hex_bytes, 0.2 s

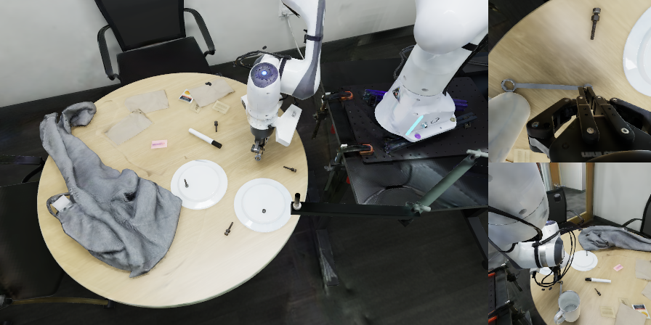R 56 878 605, 3 100 3, -35 4 -93, 12. Camera 925, 0 85 53, 100 0 0

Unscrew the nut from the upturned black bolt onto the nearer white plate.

7FA8057FB800800800FFC
